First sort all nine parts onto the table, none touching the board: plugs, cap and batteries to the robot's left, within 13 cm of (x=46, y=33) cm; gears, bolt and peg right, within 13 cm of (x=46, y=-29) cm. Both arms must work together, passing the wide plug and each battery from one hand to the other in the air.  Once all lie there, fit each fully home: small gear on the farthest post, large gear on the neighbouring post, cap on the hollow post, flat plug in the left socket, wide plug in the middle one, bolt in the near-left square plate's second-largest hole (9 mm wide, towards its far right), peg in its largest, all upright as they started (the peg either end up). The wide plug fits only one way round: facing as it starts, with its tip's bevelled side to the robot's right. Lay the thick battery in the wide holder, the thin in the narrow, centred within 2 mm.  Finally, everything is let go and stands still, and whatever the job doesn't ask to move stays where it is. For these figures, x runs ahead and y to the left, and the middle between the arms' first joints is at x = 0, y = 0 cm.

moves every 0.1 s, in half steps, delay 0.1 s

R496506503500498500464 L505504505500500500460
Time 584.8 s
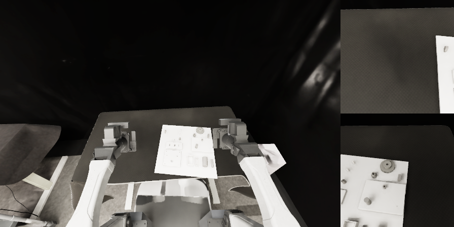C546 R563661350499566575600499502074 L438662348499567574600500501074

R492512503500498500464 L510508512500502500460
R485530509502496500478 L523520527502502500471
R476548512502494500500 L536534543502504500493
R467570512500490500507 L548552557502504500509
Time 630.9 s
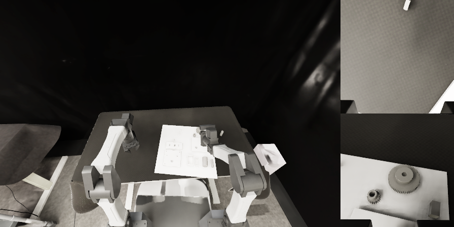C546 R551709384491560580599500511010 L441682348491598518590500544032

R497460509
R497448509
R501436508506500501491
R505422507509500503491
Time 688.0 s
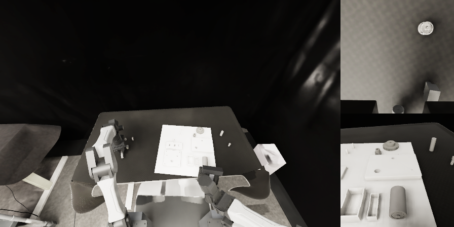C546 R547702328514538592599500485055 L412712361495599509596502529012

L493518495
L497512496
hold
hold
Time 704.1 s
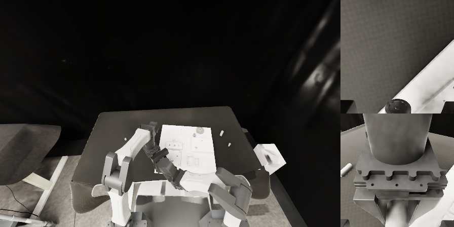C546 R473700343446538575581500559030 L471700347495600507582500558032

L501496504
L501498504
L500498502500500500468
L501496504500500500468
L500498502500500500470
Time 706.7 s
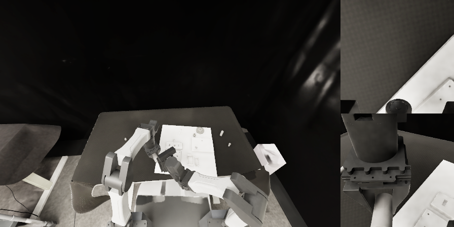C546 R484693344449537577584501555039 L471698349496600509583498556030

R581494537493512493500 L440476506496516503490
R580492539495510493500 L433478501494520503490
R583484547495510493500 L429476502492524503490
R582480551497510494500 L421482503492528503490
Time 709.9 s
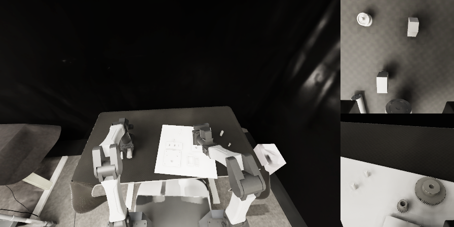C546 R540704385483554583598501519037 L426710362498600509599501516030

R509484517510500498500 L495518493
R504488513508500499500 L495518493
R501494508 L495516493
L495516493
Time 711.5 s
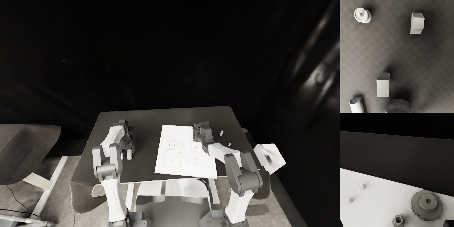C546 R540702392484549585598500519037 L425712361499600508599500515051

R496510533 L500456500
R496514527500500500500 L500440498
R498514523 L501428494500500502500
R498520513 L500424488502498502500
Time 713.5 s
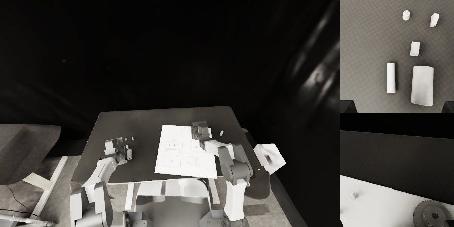C546 R539709399484549585598499519037 L418706347484579559597500526032

R501506496 L484474515534494510500
L488472512526496508500
L484472515526494508500
L484474513526494508500
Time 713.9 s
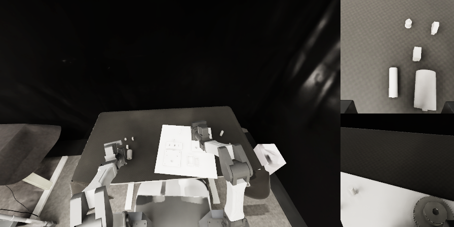C546 R539710399484550585598499519037 L417707347482573566596500526032

L487478508523494506500
L489478506519496505500
L490474510517496505500
L492470512517496505500
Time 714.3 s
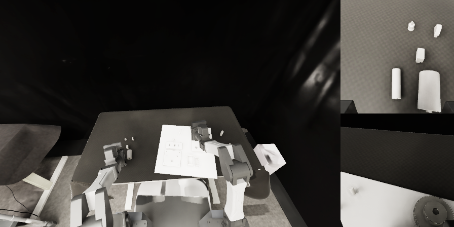C546 R539710399484550585598499519037 L416708347480569570596500528032

L493470509515498504500
L495470507511498504500
L495472507511498502500
L497474505509498503500
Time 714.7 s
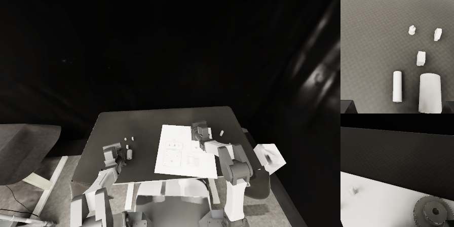C546 R539710399484550585598499519037 L416707348479567571596500528032

L497478505507498503500
L498488502
hold
hold
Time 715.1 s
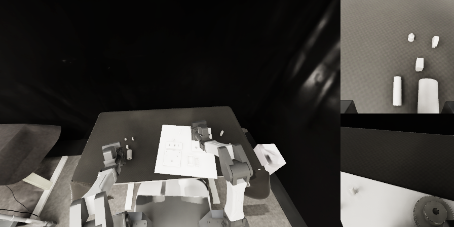C546 R539710399484550585598499519037 L415704348478564574596500528032

R500498500500500500484
R500498502500500500484
R500498502500500500487
hold
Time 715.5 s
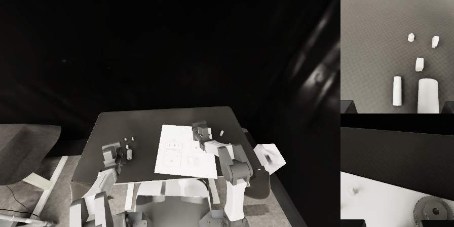C546 R539710399484550585598499519017 L415704348478564574596500528032

hold
hold
hold
hold
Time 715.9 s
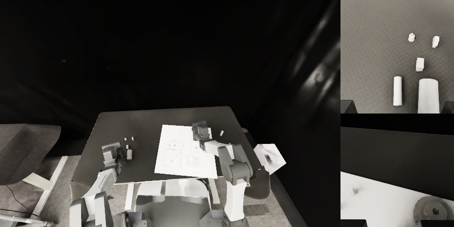C546 R539710399484550585598499519014 L415704348478564574596500528032

R500500500500500500486
R500498500500500500486
R500500500500500500488
R500500500500500500489
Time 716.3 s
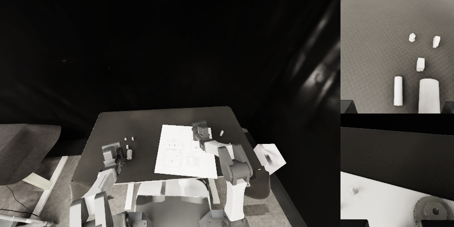C546 R539710399484550585598499519013 L415704348478564574596501529032

R500500500500500500489
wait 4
R500494500
R500490500
R500478500
R500468500
R500448500
R502430500
R511412492502502500490
R518396489506504501490
R536396476506510501490
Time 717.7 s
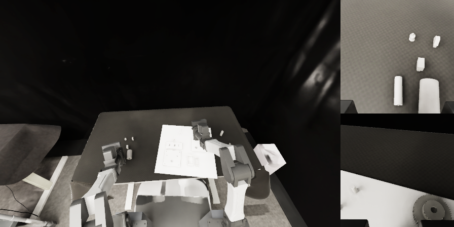C546 R540706397484553583598499519013 L415704348478564573596501529032

R552406463506514501490
R568432448504516501490
R576462432498520500490
R573486429494520501490
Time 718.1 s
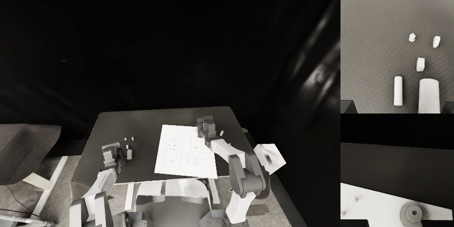C546 R546693393488548587599499514013 L415704348478564573596501529032

R571494429494520501490
R571492429498520500490
R575488428500522502490
R554484450502518502490
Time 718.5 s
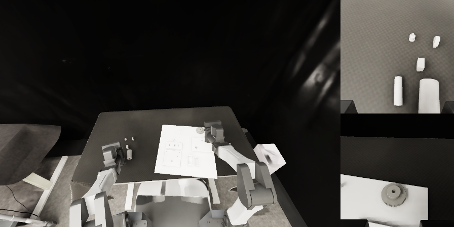C546 R559694381496551586600499505013 L415704348478564573596501529032

R553490454502518502490
R554498450502518502490
R559506443502518502490
R564510447504520501490
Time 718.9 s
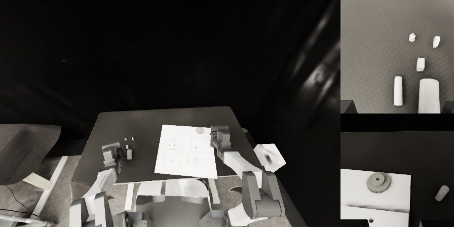C546 R566695374501553585600499499013 L415704348478564573596501529032

R561512453509518503490
R543504468511514502490
R537506478513512502490
R528504487516508501490
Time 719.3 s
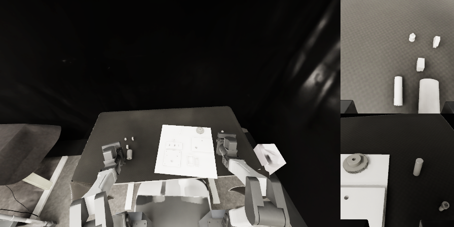C546 R575702365509556582599499490013 L415704348478564573596501529032

R521496494518506501490
R520500497516506499490
R513498506516504499490
R510496509514502500490
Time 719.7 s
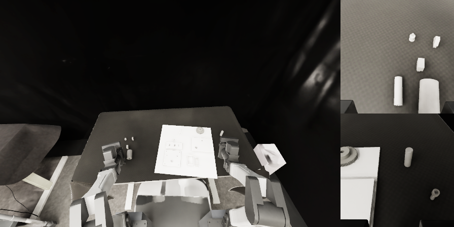C546 R579706362512554583599499486013 L415704348478564573596501529032

R509506505510502500490
R505514503508502501490
R502514502506500501490
R502514502506500501490
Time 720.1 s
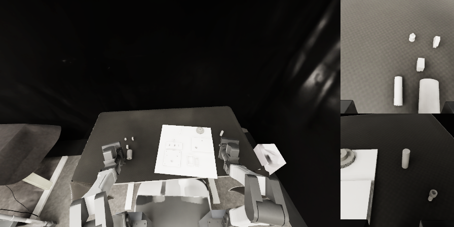C546 R580708362513553584599499485013 L415704348478564573596501529032

R503510506508500501490
R501506506508500501490
R501508504506500501490
R499506504506500501490
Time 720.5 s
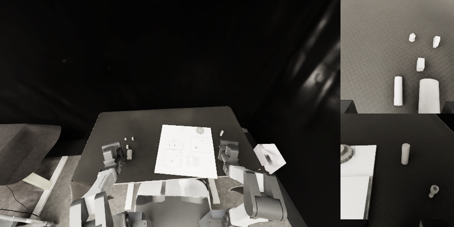C546 R580711362514552584599499485013 L415704348478564573596501529032

R501504504506500501490
R501504504
hold
hold
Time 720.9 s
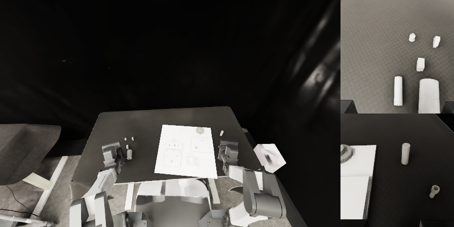C546 R580712363514551585599499485013 L415704348478564573596501529032

hold
hold
R500498500502500502522
R500494502502500502522
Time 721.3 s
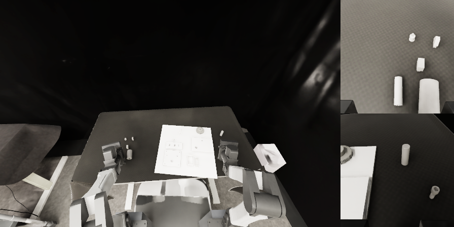C546 R580712363514550585599499485013 L415704348478564573596501529032

R500490502500500502521
R500486500
R498482500
R498476500
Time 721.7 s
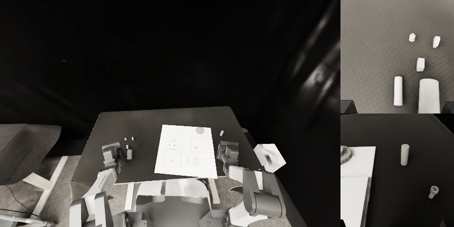C546 R581712363514550585599499485034 L415704348478564573596501529032

R498464502
R498450502
R492428512502498502500
R487412520504496501500
R470408538502492502522
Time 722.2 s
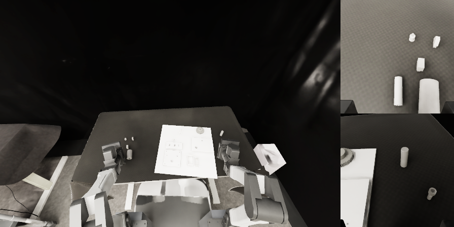C546 R581705363514550586599499485034 L415704348478564573596501529032

R455414546500488502522
R436436553496484501511
R430456554494484501500
R435478550490486502500
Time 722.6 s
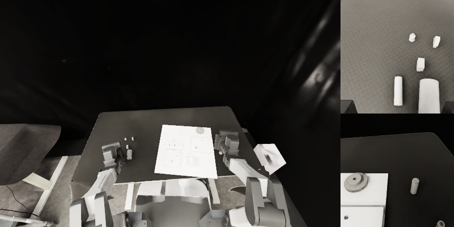C546 R575693372508545589600499491055 L415704348478564573596501529032

R439502549486488502500
R440510551488488502500
R440510551490488502500
R443512548492488501500
